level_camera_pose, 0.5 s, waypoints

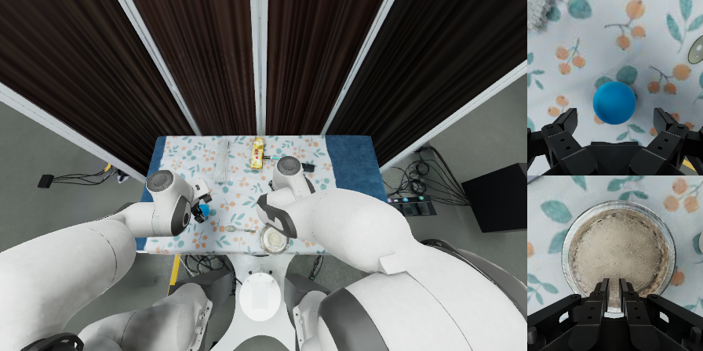R 82 822 247, 2 100 3, 81 0 -58, 13. L -269 796 180, 0 100 0, 51 0 -86, 85. Camera 881, 0 92 38, 100 0 0
R521705312502600503581500442013 L433699295500600500551500414085

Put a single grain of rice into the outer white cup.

R521708313502600504582500442013
